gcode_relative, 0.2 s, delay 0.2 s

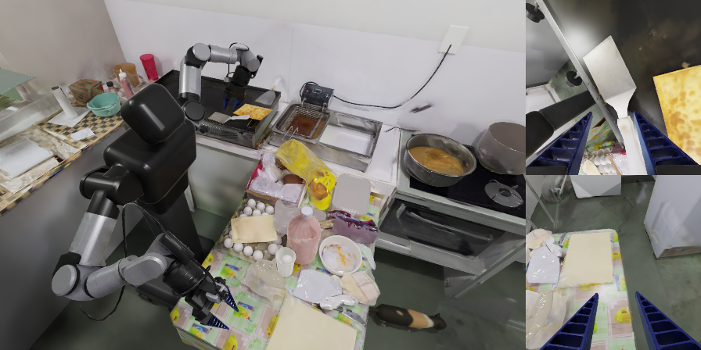R 486 -376 251, 79 -7 -61, -9 -100 0, 51. L 2 562 289, -37 -24 -90, 49 77 -41, 59. Camera 661 -565 1108, -26 64 -72, 93 38 0

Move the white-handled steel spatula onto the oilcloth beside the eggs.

T1 G91 G1 X0.0 Y0.0 Z0.0 A0.0 B0.0 C0.0 S50.4
T2 G91 G1 X12.2 Y-3.1 Z4.4 A6.6 B2.4 C4.7 S60.2
